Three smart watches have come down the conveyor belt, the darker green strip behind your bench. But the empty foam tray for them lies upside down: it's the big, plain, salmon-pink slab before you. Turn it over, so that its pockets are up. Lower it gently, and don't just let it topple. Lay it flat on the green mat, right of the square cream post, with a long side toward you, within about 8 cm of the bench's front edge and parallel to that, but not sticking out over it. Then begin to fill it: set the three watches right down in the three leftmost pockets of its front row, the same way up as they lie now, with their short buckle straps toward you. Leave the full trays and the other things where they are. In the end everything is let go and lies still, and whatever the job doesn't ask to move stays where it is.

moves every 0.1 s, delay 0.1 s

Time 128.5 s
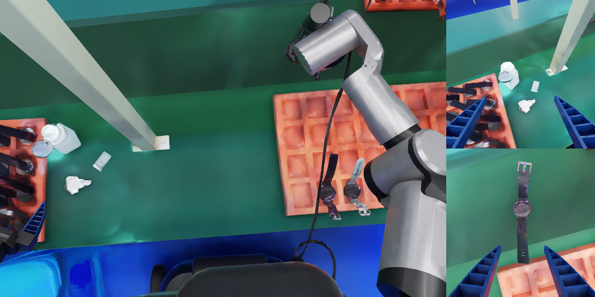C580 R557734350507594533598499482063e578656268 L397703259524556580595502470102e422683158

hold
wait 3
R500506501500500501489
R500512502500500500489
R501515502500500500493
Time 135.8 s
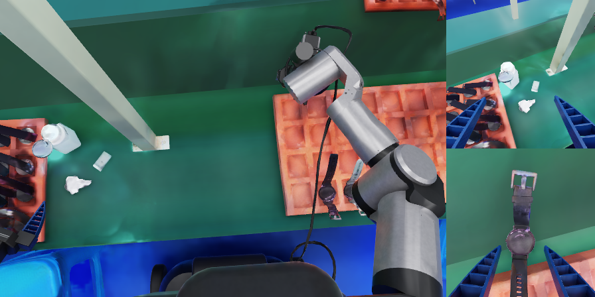C580 R555756343506594534598500482063e575667263 L397703259524556580595502470102e422683158

R499509507
R499506504
R499504502
R498504502
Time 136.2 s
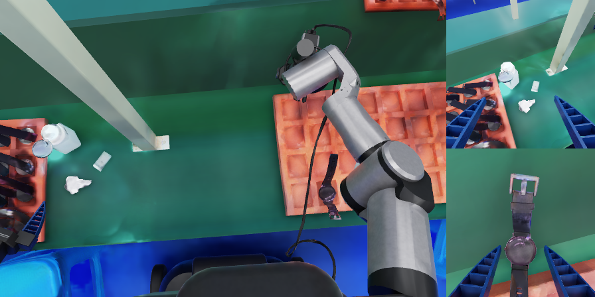C580 R555759345506594534598500482063e571667265 L397703259524556580595502470102e422683158

R498503501500500500460
R498501501500500500460
R498500500500500500460
R498500500500500500460
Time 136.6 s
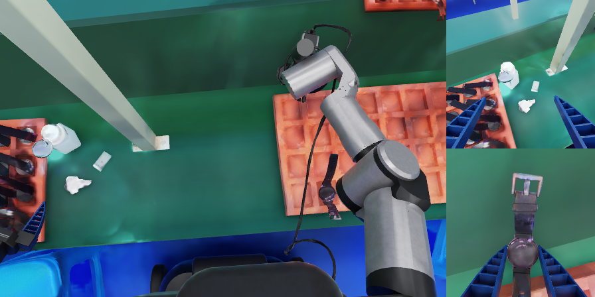C580 R555760346507594533598500482044e569667265 L397703259524556580595502470102e422683158

R498500500500499500460
R498500500500499500460
R498494500
R499488500
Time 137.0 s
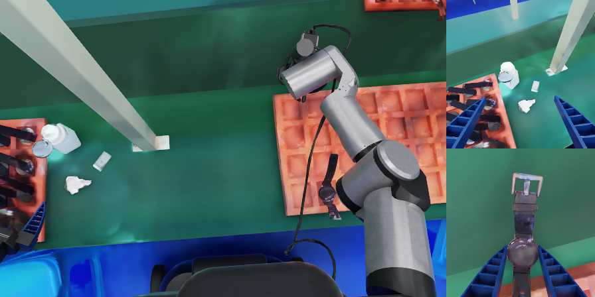C580 R554759345506594533598500482044e570666265 L397703259524556580595502470102e422683158

R501485499
R502485496
R501486495
R501486495
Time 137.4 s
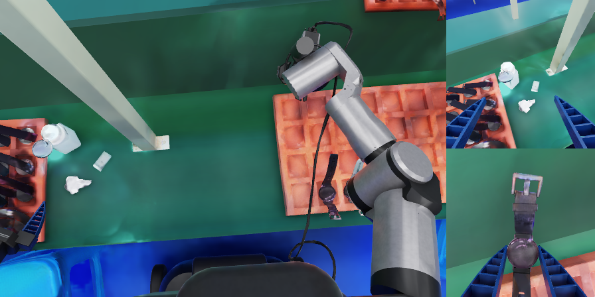C580 R554753344506594533598500482044e575666264 L397703259524556580595502470102e422683158

R501486495
R501491498
R501497500
hold
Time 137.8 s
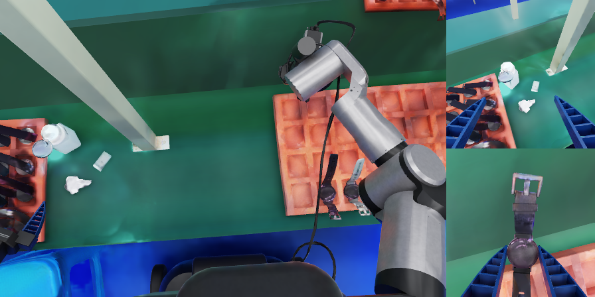C580 R554750343506594533598500482044e579665263 L397703259524556580595502470102e422683158

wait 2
Re501500500
R500499500500501500490e501499500
R498498500500503501490e501499500
R496497500501504502490e502498501
R494496500501505503490e502497501
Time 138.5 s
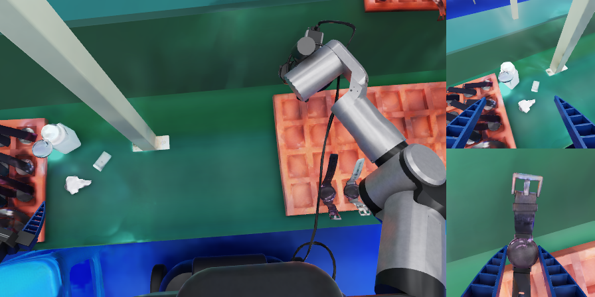C580 R554749342506594534598501478044e579665263 L397703259524556580595502470102e422683158

R494496500501505503490e502497501
R492496500501507504490e501496502
R491496499500508504490e501496502
R491494499500508505490e501495502
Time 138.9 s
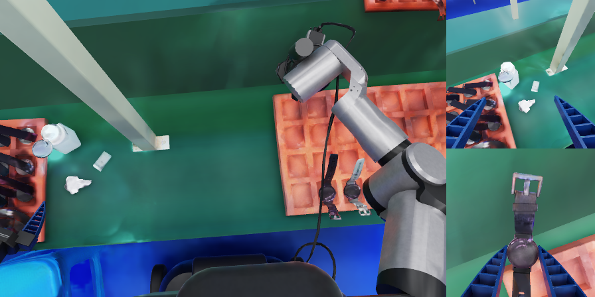C580 R551748342505594533595507468044e580664264 L397703259524556580595502470102e422683158

R490494498501510505490e503495502
R491495498501511505490e503494502
R488495496500511506490e502494502
R490495496499512506490e503493503
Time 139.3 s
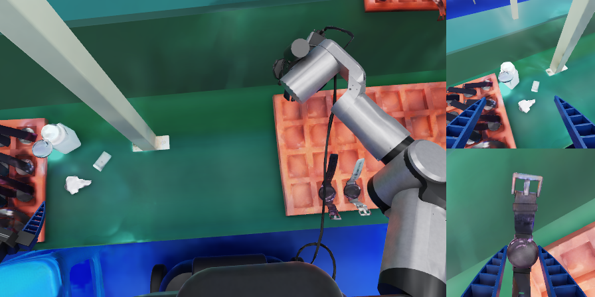C580 R547746340502594533587515453044e581662265 L397703259524556580595502470102e422683158

R489495494499513506490e503493503
R490495493499514506490e504493502
R489496491498514506490e504493502
R490497490498515506490e504492502
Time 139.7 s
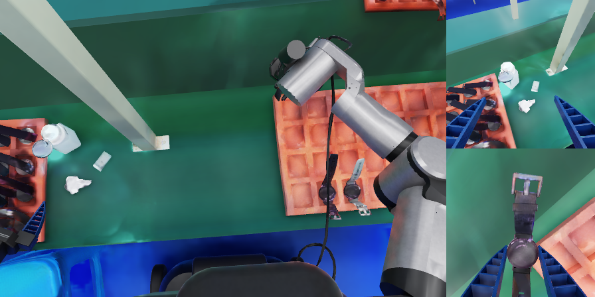C580 R543744337500595530573521435044e583659265 L397703259524556580595502470102e422683158

R490497488498516506490e505491502
R492498487497516506490e505491502
R492498486496517506490e505492502
R493499484496518506490e505492501
